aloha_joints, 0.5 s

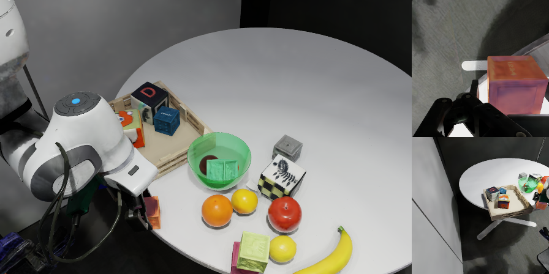R joints 22 29 -16 -151 16 187 38, 431 -26 29, 14 -15 -98, 71 70 0, 77. Camera 162 -402 746, 54 42 -73, 62 -79 0
[0.389, 0.504, -0.280, -2.643, 0.287, 3.267, 0.666, 0.87]

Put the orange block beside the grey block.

[0.394, 0.501, -0.282, -2.646, 0.287, 3.264, 0.671, 0.83]
